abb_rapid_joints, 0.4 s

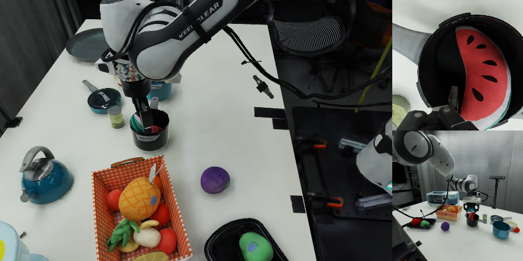R joints -8 34 6 -96 -2 129 -29, 673 -32 101, -2 3 -100, -46 88 3, 68. Camera 481 507 668, 6 -68 -74, -100 -9 0
MoveAbsJ [-8.1,34.0,5.6,-96.0,-2.5,129.0,-28.9], vmax, fine, tool0;
g_MoveTo 67.7;

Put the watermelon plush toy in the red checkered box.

MoveAbsJ [-7.6,33.8,5.3,-96.7,-4.1,131.0,-28.2], vmax, fine, tool0;
g_MoveTo 24.0;
